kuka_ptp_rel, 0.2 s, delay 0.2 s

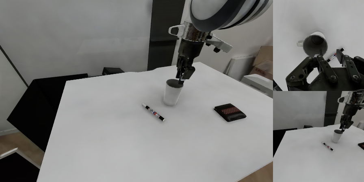R joints 8 20 -2 -119 -1 143 -59, 601 55 177, 6 -3 -100, -91 42 -6, 42. Camera 284 389 427, 73 -30 -61, -37 -93 2

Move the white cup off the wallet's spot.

PTP_REL {A1 -0.11, A2 0.03, A3 0.11, A4 0.01, A5 -0.07, A6 0.01, A7 0.06}
GRIP(41.6)
